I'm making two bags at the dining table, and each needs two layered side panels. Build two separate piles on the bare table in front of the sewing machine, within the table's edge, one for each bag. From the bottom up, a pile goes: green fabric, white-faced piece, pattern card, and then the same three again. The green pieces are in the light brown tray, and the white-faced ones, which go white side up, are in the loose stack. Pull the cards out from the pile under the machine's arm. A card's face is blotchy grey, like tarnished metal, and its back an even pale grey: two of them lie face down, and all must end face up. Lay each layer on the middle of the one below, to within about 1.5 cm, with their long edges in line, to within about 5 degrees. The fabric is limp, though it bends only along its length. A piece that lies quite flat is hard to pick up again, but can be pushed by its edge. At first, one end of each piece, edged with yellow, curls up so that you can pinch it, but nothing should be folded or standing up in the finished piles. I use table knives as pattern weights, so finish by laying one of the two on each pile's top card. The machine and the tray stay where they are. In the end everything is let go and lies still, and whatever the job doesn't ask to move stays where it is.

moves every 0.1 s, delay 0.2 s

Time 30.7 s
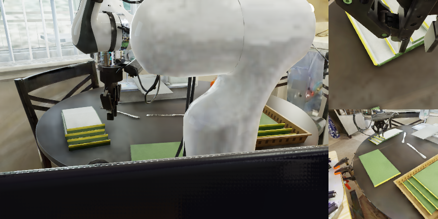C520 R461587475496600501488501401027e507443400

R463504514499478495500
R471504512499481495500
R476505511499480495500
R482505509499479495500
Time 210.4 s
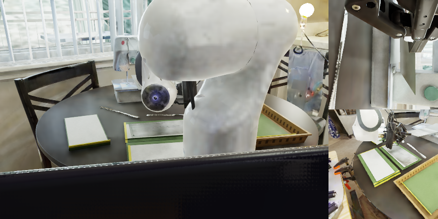C520 R510571510512519597509598480001e497448402

R497477454505506506498
R491476454505513506498
R484476454504519506498
R478477455503521504498
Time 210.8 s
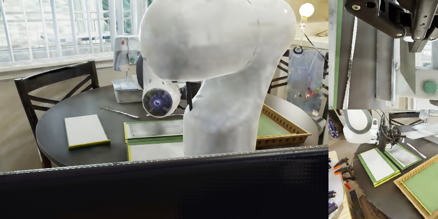C520 R513571499516520597507598479001e497445397

R479478458503523503498
R484479461502524502498
R487480464502525501498
R489480468502525500498
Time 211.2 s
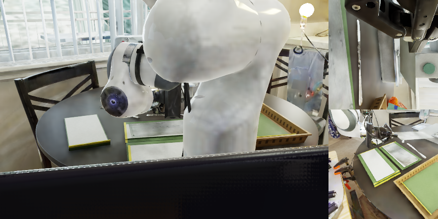C520 R506570486538522590497597477001e494442391

R490482469502525500498
R490484469502526499498
R492487469502526499498
R492490469501526498498
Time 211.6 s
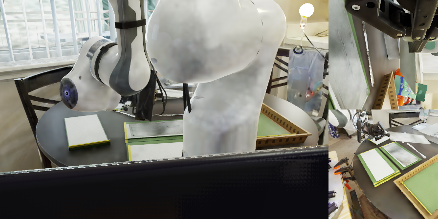C520 R501569476560527576487596476001e490442387

R492493469501526497498
R493494469500527496498
R493494469500527495498
R493494468500528495498
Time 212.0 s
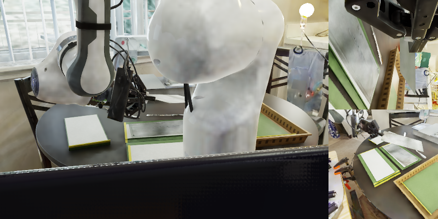C520 R495569467576531556478595478001e486444386

R493494468500528495498
R492494467499528494498
R492493466499528494498
R492493466498528494498
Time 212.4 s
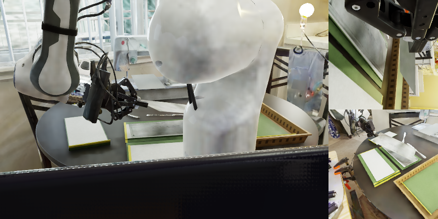C520 R491571458588534532470594482001e481449389

R493492467498527494498
R495492470498524494498
R497491474498521494498
R502489480498514494498
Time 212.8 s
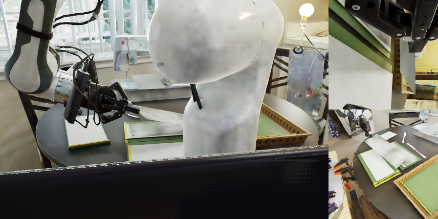C520 R486573449593536507465593488001e477455392

R503488482499512494498
R504486482499511493498
R504485481499511493498
R504485481499511493498
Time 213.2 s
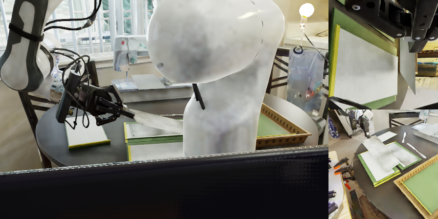C520 R483574445593537494462592490001e475458395

R504486481499511493498
R505486481499511493498
R506486483500510493498
R507485486500508493498
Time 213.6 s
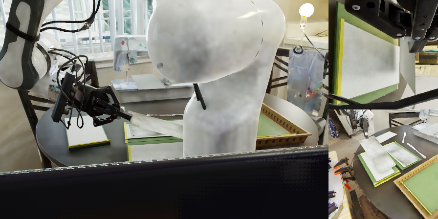C520 R481575442592537485461592492001e474460396

R508484488501506493498
R508483488501504493498
R509483488501503492498
R509483488501503492498
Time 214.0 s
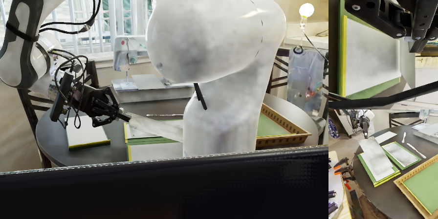C520 R481575442591538481460591492001e474461397

R508485490501503493498
R507488494501502495498
R506492498501501497498
R504495500
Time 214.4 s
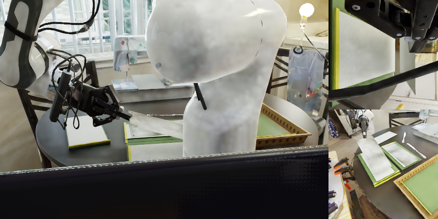C520 R482573439592533479465593494001e475461398

R502497501
R501498501
R500498501
R500498501
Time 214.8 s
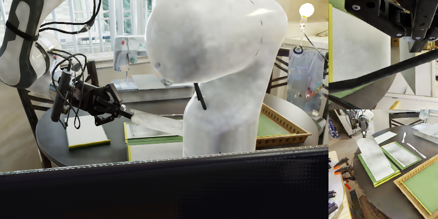C520 R483572438592532477467594495001e475461398

R501498501
hold
hold
hold
hold
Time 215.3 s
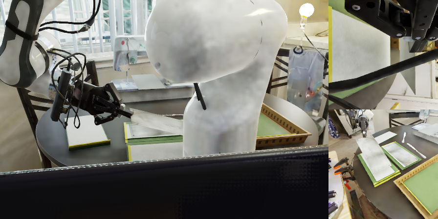C520 R482571439592532478466594495001e475461398

hold
hold
hold
hold
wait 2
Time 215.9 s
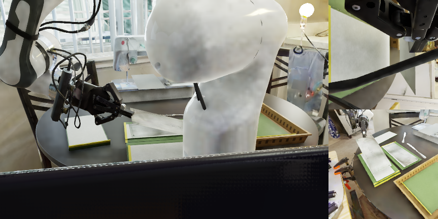C520 R483571438592531478467594495001e475461398

hold
R507507502500498500498
R514513502500496500498
R512526502499497503498
R507538501499498506498
R500543501498500511498
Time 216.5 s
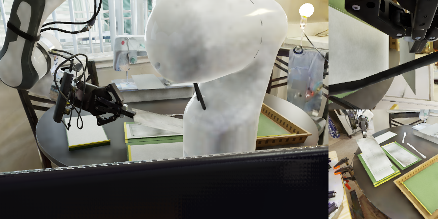C520 R485572439593531480468594494001e475461398

R494546501498500513498
R493542501497501515530
R493539500496501517530
R496535499495501519528
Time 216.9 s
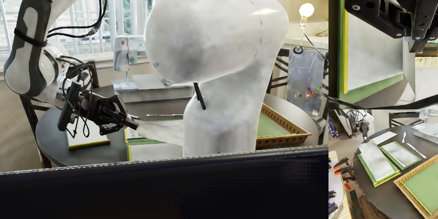C520 R486581439591538482460591493003e476461399

R500528498494502519518
R500521497494502520509
R500515496494502520500
R497510495495502520500
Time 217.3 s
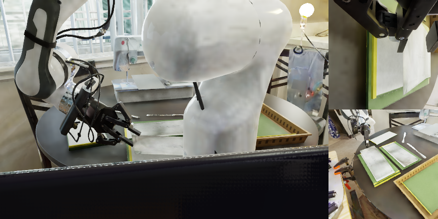C520 R485591440584551481447584490032e479460401

R494507494495502520500
R486504492496501515500
R480502491497501510500
R481502492498501506500
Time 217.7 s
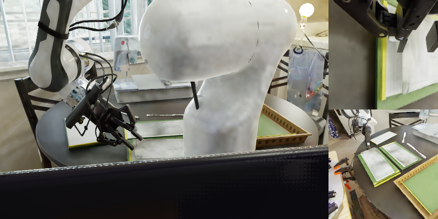C520 R485594440574564479433573488032e485455401

R479493492498501504500
R479483494498501503500
R483484496498502503500
R488486497498502502500
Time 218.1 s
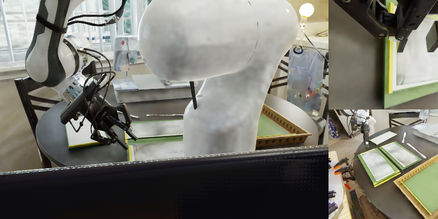C520 R481592438571567479430570487032e487453400

R492492497497502501500
R496497496497502500500
R497500496497502500500
R497500496497502500500
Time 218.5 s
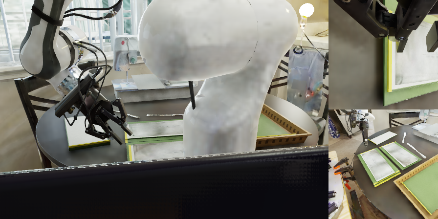C520 R478589438570569480428569488032e488451398

R497500498
R497500500
R497501502
R498502502
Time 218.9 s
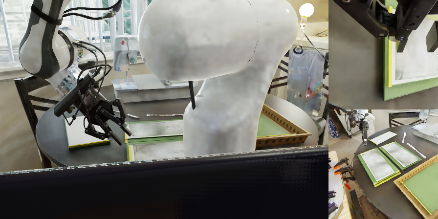C520 R478588437569569477428568487032e488451398

R499502502
R499503501
R500503501
R500502501
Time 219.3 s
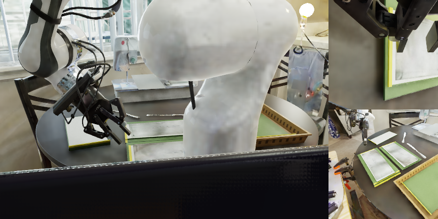C520 R477588437569569477428568487032e487451398

hold
hold
hold
hold
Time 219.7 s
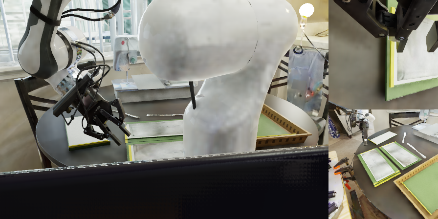C520 R477589437569568476428568487032e487451398

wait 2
R504490500501507501495
R508480501502514501495
R521473505504521501500
R532468509507526501500
R542471511508525501500
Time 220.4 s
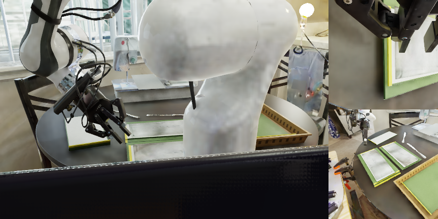C520 R478587437568568472428568492026e488451399

R547477509508523501500
R549482505508521501500
R535489498506515500500
R534493498507513501500
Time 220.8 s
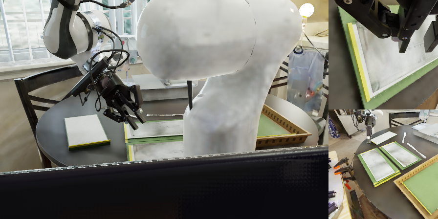C520 R489580443560570460428568512026e495447398

R535496500508512501500
R540498503509513501500
R535499503508511502500
R538500505509511502500
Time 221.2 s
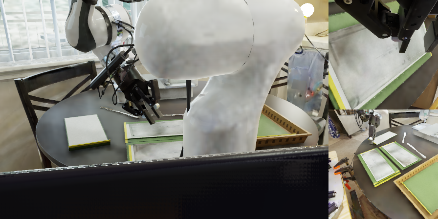C520 R500577445555571455431569524026e500444398

R539501506510511502500
R543502507511512502500
R536501505509510502500
R538502506510510502500
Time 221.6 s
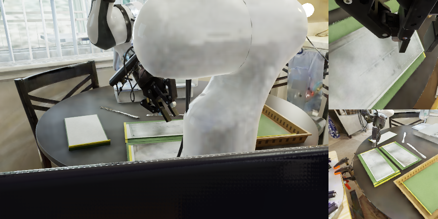C520 R512577447549573453434567535026e505442398

R540503507510509501500
R544504508511510501500
R537503506510508501500
R539504506510508501500
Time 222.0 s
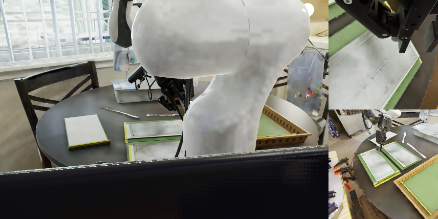C520 R523577450543576452438564545026e510441398

R540504507511508501500
R544505509511508501500
R537504506510507501500
R539505507511507501500
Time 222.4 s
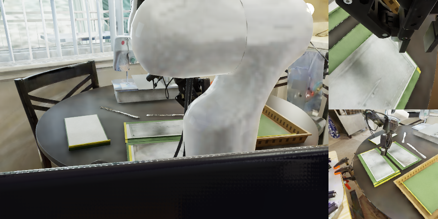C520 R535578453538580453442560555026e514441398

R540507508511507502500
R544508509512508502500
R536507506510507502500
R537508506511508503500
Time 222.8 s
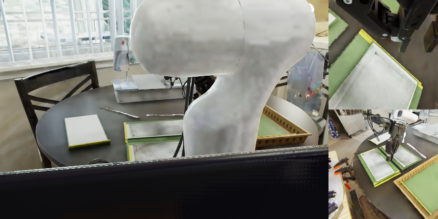C520 R547580457533584456447555565026e518441399

R537511508512508504500
R540513510514510504500
R531512507511508504500
R532514507512509505500
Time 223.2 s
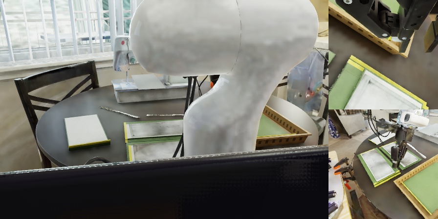C520 R559581460528588462453547575026e522441399

R533517509514510506500
R530517509514510506500
R533518508516511507500
R531519507517512508500
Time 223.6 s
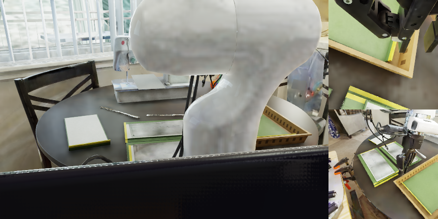C520 R569584463520593469461537584026e527441400

R523515505514510506500
R518516504516511507500
R512516505518512508500
R505514504515509507500
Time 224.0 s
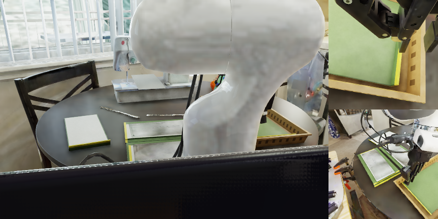C520 R579587465511597480470522593026e533442401

R504514500511506504500
R501514500508503503500
R498515501507502502500
R498515501506502502500
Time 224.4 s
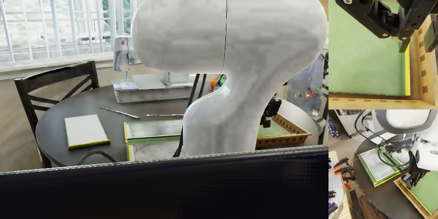C520 R583591466503600492478509597026e537443401

R500515500505502501500
R501514499505502501500
R501514499505502501500
R501512499505501501500
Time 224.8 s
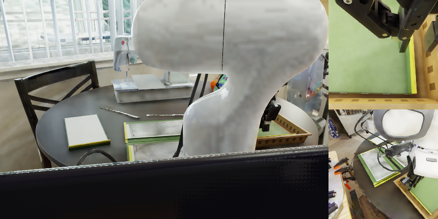C520 R582594466501600495481505598026e539444402

R500509499504500500500
R500505499504500500500
R499503499504500500500
R499502499503500500500
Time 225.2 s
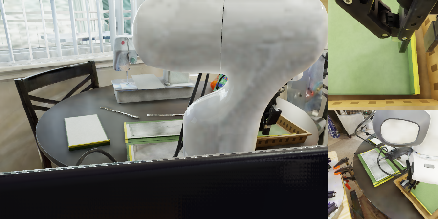C520 R583597466500600497482503598026e540445403

R499502499503500499500
R499502498
R499501498
R499499498
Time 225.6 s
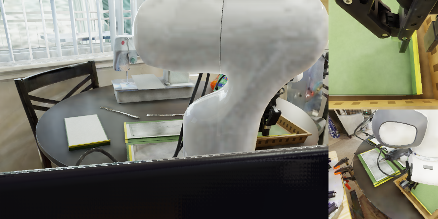C520 R583597467500600499483501598026e541445403

R500498499
R500497500
R500497500
R500497500
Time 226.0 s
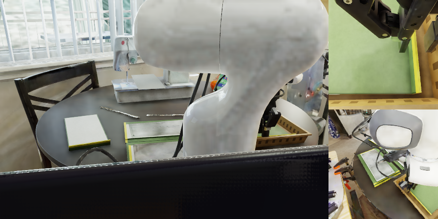C520 R583598466500600500483500598026e541445403

R500497500
R500498500
hold
hold
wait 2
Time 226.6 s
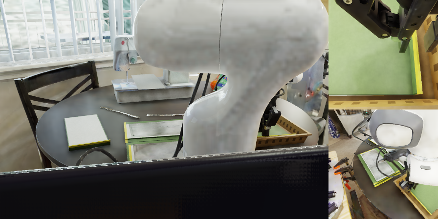C520 R583597466500600500483500598026e541445403

R499506498
R500513497
R500516500
R501519503
R502517505
R503515505
R504511506
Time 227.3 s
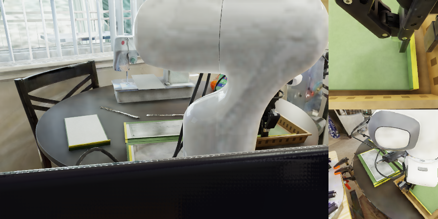C520 R582599465500600499482501598026e542446403

R505509507
R505508506
R505508506
R504508506500500500473
R503507506500500500473
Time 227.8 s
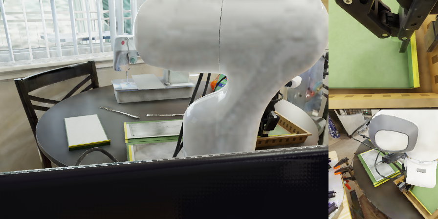C520 R582601465500600499482501598026e542447404

R502505505500500500476
R501502503500500500486
hold
hold
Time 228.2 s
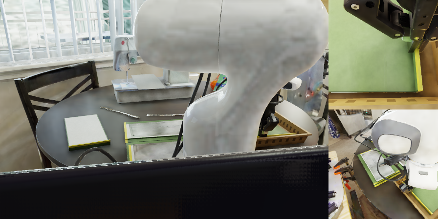C520 R583603466500600499482501598004e543448406

hold
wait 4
R498477503
R498454507
R496431509
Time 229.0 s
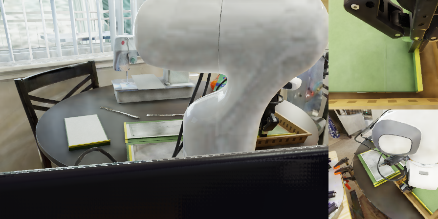C520 R583603467500600500482500598004e543448405

R495413507
R495429500
R494428496
R494429494498502500496
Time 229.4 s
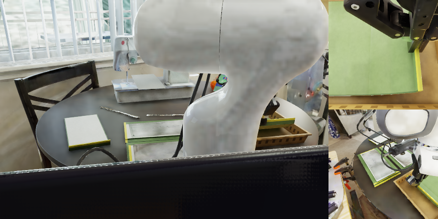C520 R583588473500600501481499598004e540443400

R495423494497502500496
R495415496497503499496
R496410493497503499496
R497409490498503499496
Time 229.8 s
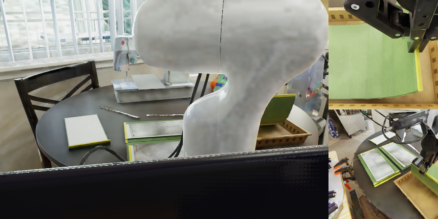C520 R582569475499600502480498598004e537435389

R498411486498502499496
R499412483497501498496
R495414482497494498496
R492416482497489498496
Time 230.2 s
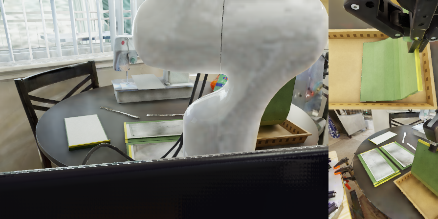C520 R581544477498600502480497598004e534430377

R478435485498484498496
R468453486498481498496
R466472487497482498496
R461485487497482498496
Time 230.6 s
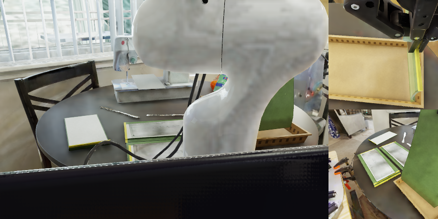C520 R577522475498600502469497595004e531428367

R459493488497483498496
R456497487497482498496
R467498485498487498496
R466498484498487497496
